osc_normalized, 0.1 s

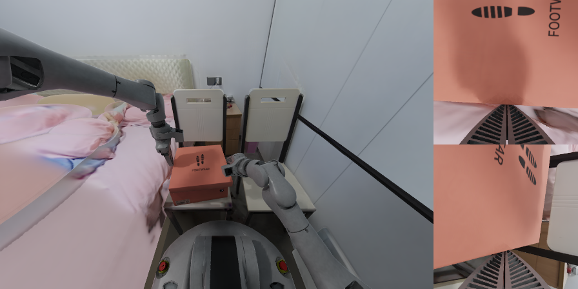R 558 -41 156, 77 28 -58, 53 22 82, 0. L 519 274 171, -2 0 -100, -98 -19 2, 0. Base. Camera 45 24 653, 81 0 -59, 0 -100 0

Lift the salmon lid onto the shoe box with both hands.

[0.007, 0.026, 0.007, 0.004, -0.005, 0.014, 1.00, 0.005, -0.006, 0.000, -0.006, 0.002, -0.005, 1.00, 0.000, 0.000, 0.000]
